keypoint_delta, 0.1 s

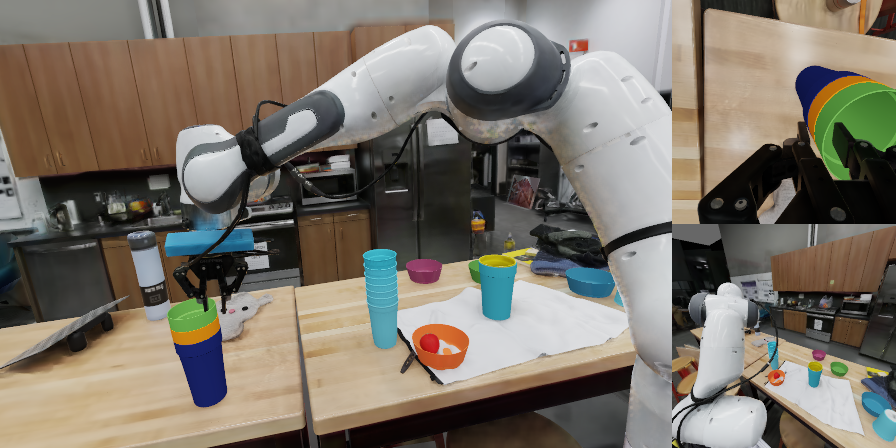R -266 301 616, -9 100 -2, -96 -9 -27, 29. Camera 491, -2 24 97, 100 9 0

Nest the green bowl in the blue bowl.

R499498500495499496504500499
